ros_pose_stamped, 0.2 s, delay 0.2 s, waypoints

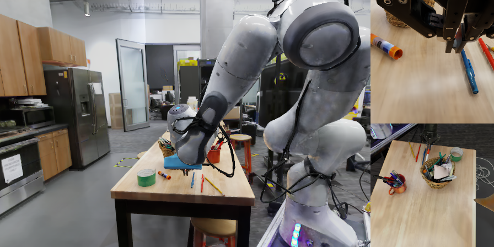R 441 46 54, 24 -40 -89, -85 -53 1, 10. Camera -57 654 419, 62 -76 -18, -77 -63 -1
pose: {position: {x: 0.4409, y: 0.0460, z: 0.0543}, orientation: {x: 0.851, y: -0.468, z: 0.206, w: 0.121}}
gripper: {position: 0.0102}

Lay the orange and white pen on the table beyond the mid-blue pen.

pose: {position: {x: 0.4539, y: 0.0525, z: 0.0204}, orientation: {x: 0.851, y: -0.471, z: 0.203, w: 0.112}}
gripper: {position: 0.0002}
